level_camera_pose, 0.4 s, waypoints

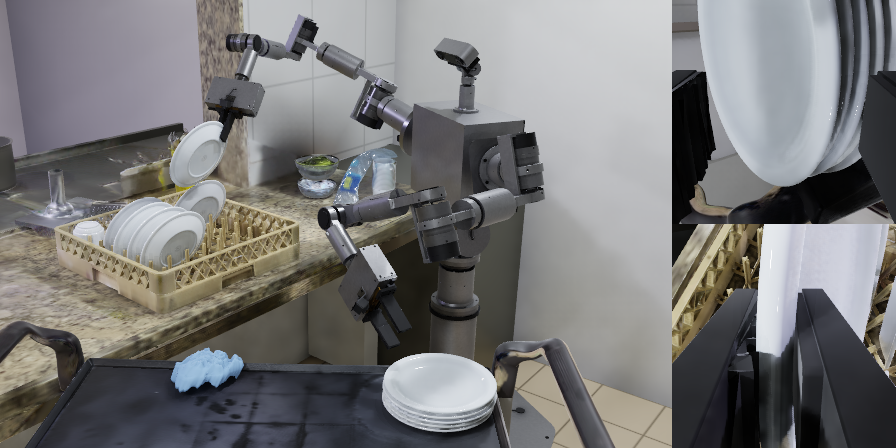R -311 482 2023, -28 76 -59, -94 -9 33, 8. L 116 702 1312, 46 55 -70, -30 84 46, 49. Camera 844, 0 34 94, 100 0 0
R422621756472576441406491533008 L529676578546555430470584546049

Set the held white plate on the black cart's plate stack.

R424621735458562434422438491000 L529676578546555430471584546050
